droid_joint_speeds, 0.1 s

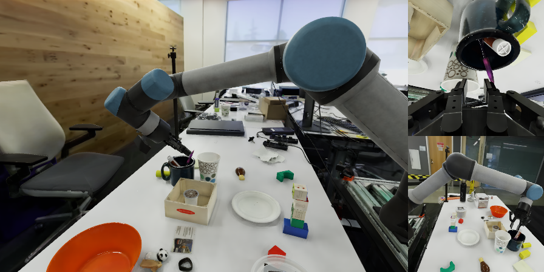R joints -185 -39 51 -69 -124 -39, 683 -69 146, -50 -52 -69, 70 -71 2, 26. Camera 445 553 437, 24 -91 -34, -97 -26 1

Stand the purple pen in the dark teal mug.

[0.04, 0.01, -0.58, 0.61, 0.02, 0.04, 0.65]
